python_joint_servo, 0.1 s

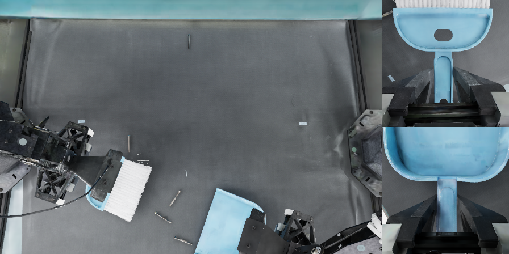R joints 41 7 30 -12 47 67, -205 -176 58, 7 19 -98, 95 -32 1, 23. L joints -13 -15 46 -1 59 5, -57 234 101, -1 0 -100, -95 30 1, 24. Camera -171 -11 815, 28 1 -96, 1 -100 -1
right.servo_j([0.719, 0.129, 0.528, -0.214, 0.815, 1.178])
right.gripper.move(0.023)
left.servo_j([-0.225, -0.262, 0.796, -0.016, 1.029, 0.091])
left.gripper.move(0.024)

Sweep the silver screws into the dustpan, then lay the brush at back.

right.gripper.move(0.000)
left.servo_j([-0.297, -0.312, 0.839, -0.005, 1.055, 0.017])
left.gripper.move(0.000)
